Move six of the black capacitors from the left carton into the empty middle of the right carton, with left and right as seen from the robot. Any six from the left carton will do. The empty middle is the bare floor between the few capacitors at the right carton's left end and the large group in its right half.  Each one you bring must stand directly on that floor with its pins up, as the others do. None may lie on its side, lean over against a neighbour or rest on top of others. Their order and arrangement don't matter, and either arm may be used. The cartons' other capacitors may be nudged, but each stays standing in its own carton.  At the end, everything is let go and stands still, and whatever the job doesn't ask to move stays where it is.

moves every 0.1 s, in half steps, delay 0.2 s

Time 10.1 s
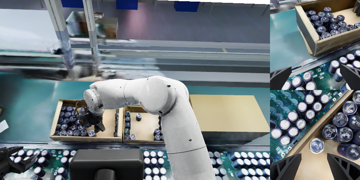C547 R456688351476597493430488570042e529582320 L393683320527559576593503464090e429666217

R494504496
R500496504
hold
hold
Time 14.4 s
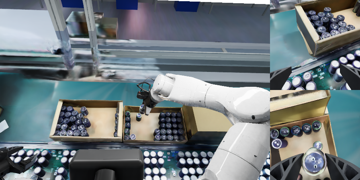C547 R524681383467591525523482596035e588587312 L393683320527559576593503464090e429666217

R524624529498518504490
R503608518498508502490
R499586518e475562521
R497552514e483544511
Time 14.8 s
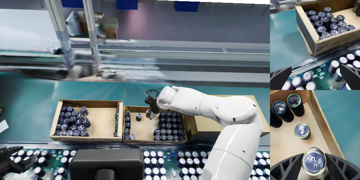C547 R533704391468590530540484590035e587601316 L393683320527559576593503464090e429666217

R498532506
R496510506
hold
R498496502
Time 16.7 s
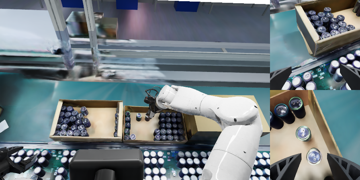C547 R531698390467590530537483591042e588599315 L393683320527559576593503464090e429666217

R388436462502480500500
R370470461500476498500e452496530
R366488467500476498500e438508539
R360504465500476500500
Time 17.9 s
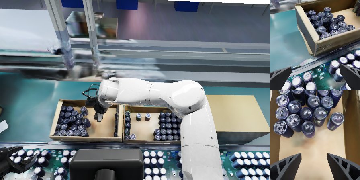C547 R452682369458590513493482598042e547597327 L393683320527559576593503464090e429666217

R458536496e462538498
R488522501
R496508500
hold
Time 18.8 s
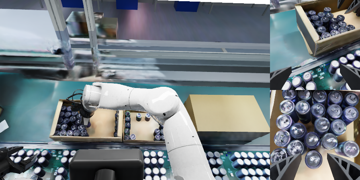C547 R441688367457590512489482598042e534603326 L393683320527559576593503464090e429666217

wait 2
R500518504
R502538506
R502550508
R499552510
R498534506
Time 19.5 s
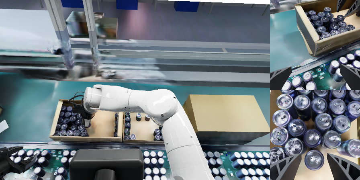C547 R442693368457590512489482598042e533605326 L393683320527559576593503464090e429666217

R498516502
R498504502500500500480
R500502500500500500480
R500500498500500500488
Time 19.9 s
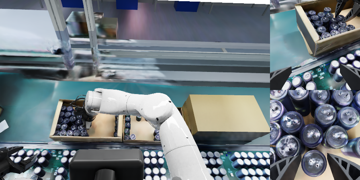C547 R441699369458590512489482598038e531610326 L393683320527559576593503464090e429666217

R500500498500500500488
R500500498500500500488
hold
R500482496
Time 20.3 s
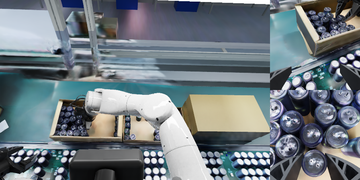C547 R441700369458590512489482598035e531609326 L393683320527559576593503464090e429666217

R498466494
R508426492
R521398487
R560400499502506502490
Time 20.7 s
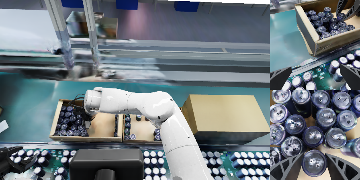C547 R442695367458590511489483598035e534606326 L393683320527559576593503464090e429666217

R596418503502512504490
R626446513502520504490
R631464513500522506490
R637482515500522506490
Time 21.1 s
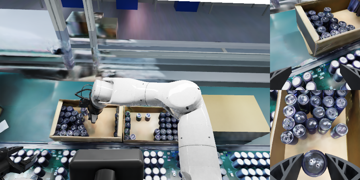C547 R457678367458589515496482598035e551595326 L393683320527559576593503464090e429666217

R639488519500524504490
R641498519500526504490
R639504521500528506490
R635524523500526506490
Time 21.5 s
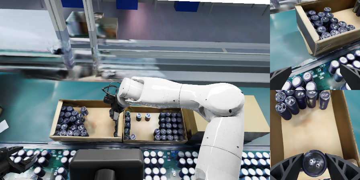C547 R485674370458588521512482598035e576592320 L393683320527559576593503464090e429666217

R629540529502526504490
R607576528500524504490
R585602529500520504490
R555624527498516502490
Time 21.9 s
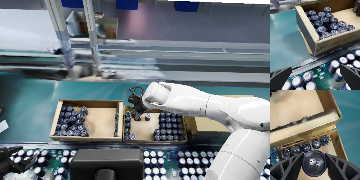C547 R511681375459586529531483594035e593597311 L393683320527559576593503464090e429666217

R529632528500512500490
R507616520
R503596516
R501560514
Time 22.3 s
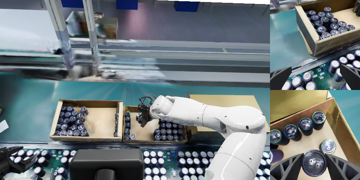C547 R520705380461586533540483590035e593607312 L393683320527559576593503464090e429666217

R502536508
R498512508
R500502504
R500498504
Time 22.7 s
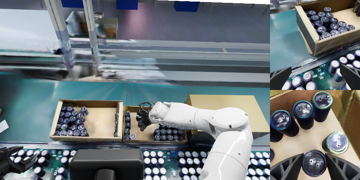C547 R521717382461586533540484590035e589614315 L393683320527559576593503464090e429666217

R500498504
R500498504
R500498504
R500498504
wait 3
R500500502500500500514
R500502502500500500507
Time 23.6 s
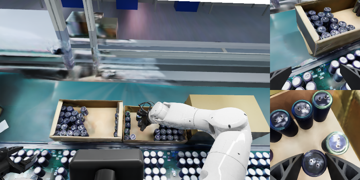C547 R521717382461586533540483590035e589614315 L393683320527559576593503464090e429666217

R500486496
R500470492
R499428486500506502500
R497396480498510502500
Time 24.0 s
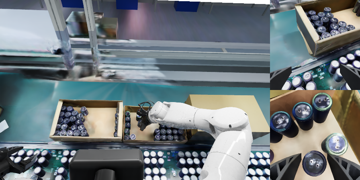C547 R520715382461586533540483590042e590612315 L393683320527559576593503464090e429666217

R471378476500518506500
R449378473502526506500
R414404467500528508500
R389428470502532508500
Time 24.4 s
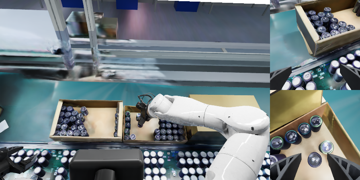C547 R517695378464586537551484584042e594606312 L393683320527559576593503464090e429666217

R370464465500532508500
R360484467498532508500
R357500470498534508500
R357504474500536508500
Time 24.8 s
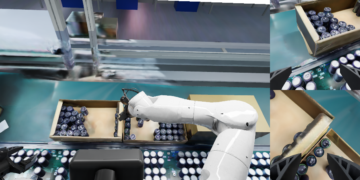C547 R496682374471583547573487567042e584606318 L393683320527559576593503464090e429666217

R359506473498536508500
R357504472498534508500
R359506475500532506500
R359508475500530506500
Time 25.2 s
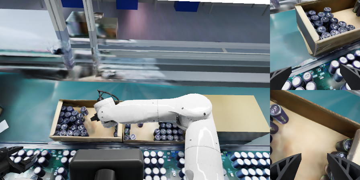C547 R468682370481582554590492543042e556612327 L393683320527559576593503464090e429666217

R367516477498524506500
R375524479498520504500
R422530490500512502500
R458532494500504500500
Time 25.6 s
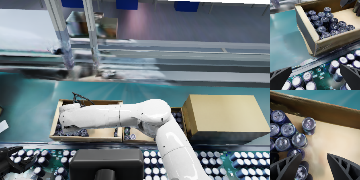C547 R440684366490582557597496523042e526617324 L393683320527559576593503464090e429666217

R490522503e479500489
R496508498
hold
hold
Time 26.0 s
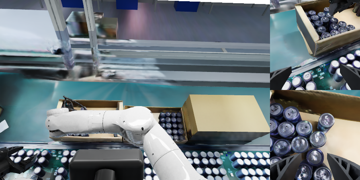C547 R432688365492582557598496519042e514619318 L393683320527559576593503464090e429666217

hold
R500520504
R501536510
R504546508
R502546508
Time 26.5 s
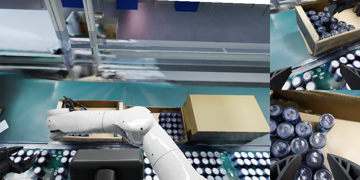C547 R432691366491582557598497520042e513620318 L393683320527559576593503464090e429666217

R500532504
R500518500
R498508498500500500480
R500504498500500500480
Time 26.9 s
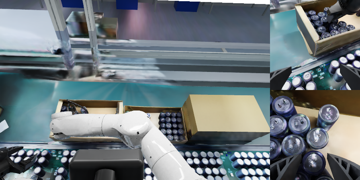C547 R432698367492582557598497519042e512623316 L393683320527559576593503464090e429666217

R500502500500500500488
R500502500500500500488e504510498
R500502500500500500488e504510500
hold
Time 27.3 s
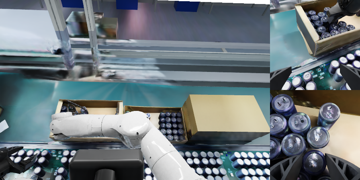C547 R432698367492581558598496519035e512624316 L393683320527559576593503464090e429666217

hold
hold
R502484496
R502468494
R497424490
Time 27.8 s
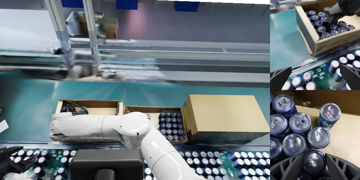C547 R432698367492582557598497519035e512624316 L393683320527559576593503464090e429666217

R497394484
R497394484
R503412486
R544440498
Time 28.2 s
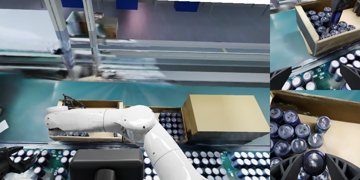C547 R433683364493582557598496519035e516617319 L393683320527559576593503464090e429666217

R580458506e586452537
R615476516e614446538
R629478521
R637490519
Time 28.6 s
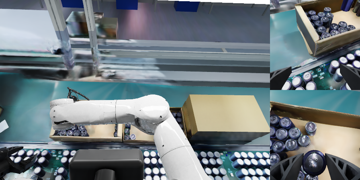C547 R444672363492582556598497519035e528610324 L393683320527559576593503464090e429666217

R635492517
R635494517e629452489
R637494519e626446475
R641494523
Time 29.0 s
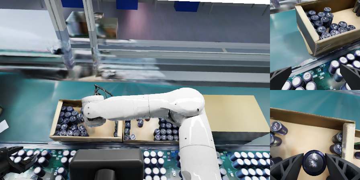C547 R472671366491582556598497519035e555604327 L393683320527559576593503464090e429666217

R637500519
R635510519
R635520521
R629542523
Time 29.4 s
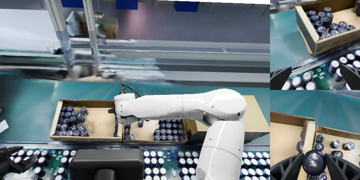C547 R500671370491582557598497520035e580598320 L393683320527559576593503464090e429666217

R621556526
R601586523
R583604526
R549622525
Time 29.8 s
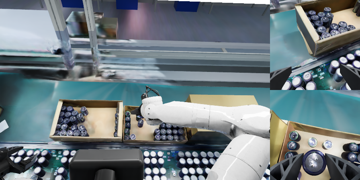C547 R524680376491581558598497520035e597602309 L393683320527559576593503464090e429666217

R525630525
R503614516
R499592514
R497556514
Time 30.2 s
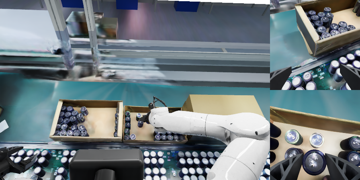C547 R533705381492582557598497519035e597611309 L393683320527559576593503464090e429666217

R498534508
R496512506
R496502502
R496496502
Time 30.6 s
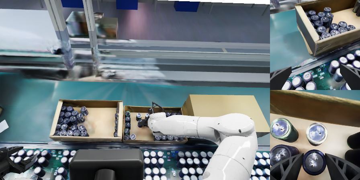C547 R534716383492582557598497519035e593617312 L393683320527559576593503464090e429666217

R496496502
R496496504
R498496504
R498498502
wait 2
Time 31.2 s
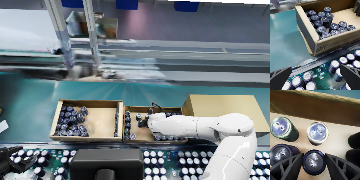C547 R534716383492582557598496519035e593617312 L393683320527559576593503464090e429666217

hold
R498500502500500500514
R498502502500500500507
R500486498
R500470492
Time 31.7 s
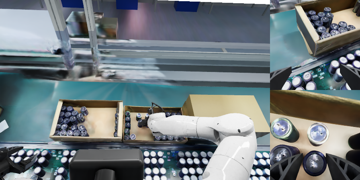C547 R533716383492582557598496519040e593616312 L393683320527559576593503464090e429666217

R501430488500496500500
R499400482500492500500
R477384483502486498500
R453384479502478498500
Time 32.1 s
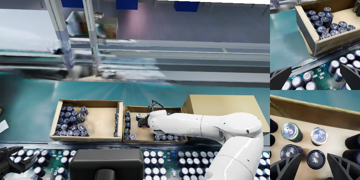C547 R533706381490582557598496522042e596612310 L393683320527559576593503464090e429666217

R419404484502472498500
R399426487504470496500
R374458487504466496500
R368478491502464496500
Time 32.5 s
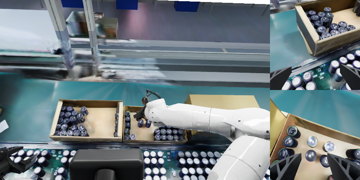C547 R521685377483581555593494537042e596603309 L393683320527559576593503464090e429666217

R366494493502462494500
R366500497504462494500
R366504495502464494500e410512543
R366502495502464496500e406514537
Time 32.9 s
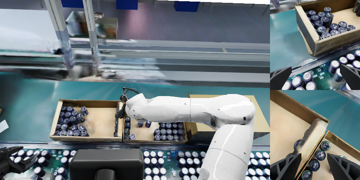C547 R493680375471581551579490560042e582600319 L393683320527559576593503464090e429666217

R364502495502464496500
R368502495502466494500
R366502495502470496500
R368504497502472496500
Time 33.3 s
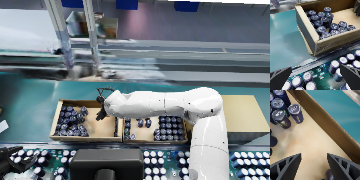C547 R465681374460581543560487579042e562602326 L393683320527559576593503464090e429666217

R378514500502478496500
R388522502502482498500
R428532502500490498500
R466532504
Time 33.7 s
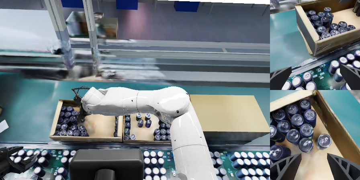C547 R439682374454581536543485589042e540604327 L393683320527559576593503464090e429666217

R492522506
R498508502
hold
hold
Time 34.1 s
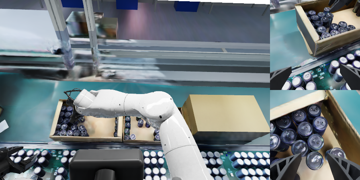C547 R431686374454581535540484590042e530607326 L393683320527559576593503464090e429666217

hold
R500522502
R500540506
R502552506
R501552510
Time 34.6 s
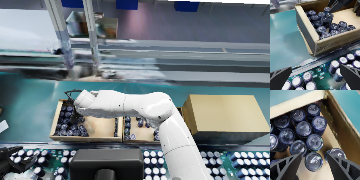C547 R431689375454581535540484590042e530609325 L393683320527559576593503464090e429666217

R502538506
R502520502
R500506502500500500480
R500504500500500500480
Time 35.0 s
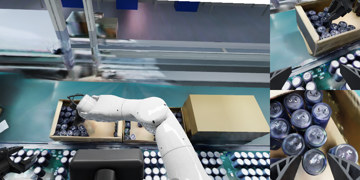C547 R432697376454582535540484590042e527614324 L393683320527559576593503464090e429666217

R500502500500500500488
R500502500500500500488
R500502500500500500488
hold
R500484498
R500468494
R509430490
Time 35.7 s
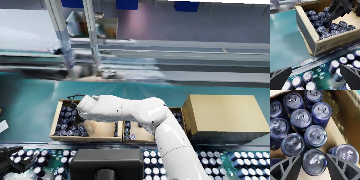C547 R431698376454582535540484590035e528613325 L393683320527559576593503464090e429666217

R519404485
R557404485502508502490
R593420481502516504490
R621450482500522504490
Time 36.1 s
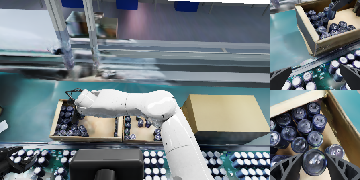C547 R435684373454582536541484590035e535606326 L393683320527559576593503464090e429666217

R627466483500524506490
R633484483500528506490
R635490487500530506490
R635498485498532506490
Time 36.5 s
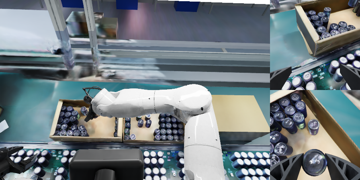C547 R459675370459580543557485581035e559600326 L393683320527559576593503464090e429666217

R637500487500534506490
R637506487500534506490e609518448
R637514489500534506490e603524439
R629536493498532506490
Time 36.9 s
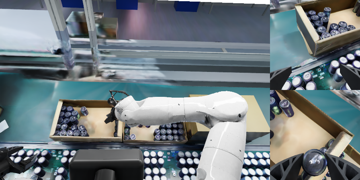C547 R487674367467578553575488565035e582601319 L393683320527559576593503464090e429666217

R624556497498530506490
R602586503498528504490
R578608506498526504490
R544626510498518502490
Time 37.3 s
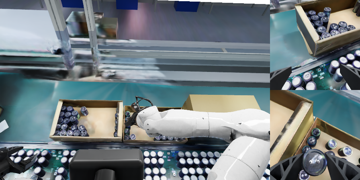C547 R512683367476577559588492547035e598607308 L393683320527559576593503464090e429666217

R523632517498512500490
R505614514
R503592514
R501558510
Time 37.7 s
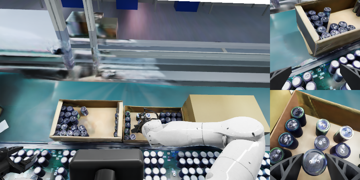C547 R520708370481577561593494536035e597617309 L393683320527559576593503464090e429666217

R502534506
R500512504
hold
hold
